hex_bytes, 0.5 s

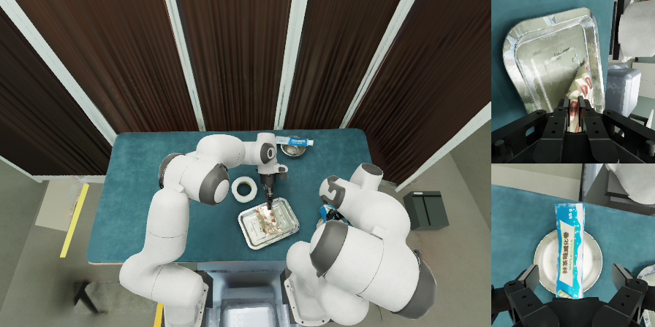R 376 1072 320, -9 96 -26, -98 -13 -17, 85. L 92 1131 420, 5 63 -78, 4 -78 -63, 9. Camera 1191, -1 87 49, 100 1 0

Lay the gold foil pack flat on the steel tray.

89885A5AA80080080000380083C7B880E7F07FE8E6
